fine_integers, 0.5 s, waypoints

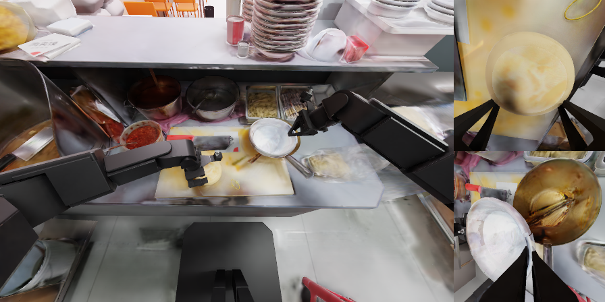R 533 -212 188, 11 43 -89, 23 -89 -40, 6. L 436 129 51, 1 -8 -100, -96 -28 1, 94. Base. Camera 219 25 596, 51 -1 -86, 0 -100 1
53253,-21213,18844,-26832,-2729,-2210,562,43582,12950,5131,24656,-18496,903,9360,0,0,0

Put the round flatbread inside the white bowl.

53246,-21211,18837,-26828,-2724,-2205,0,43701,13204,5429,24672,-18511,978,7022,-4,0,0
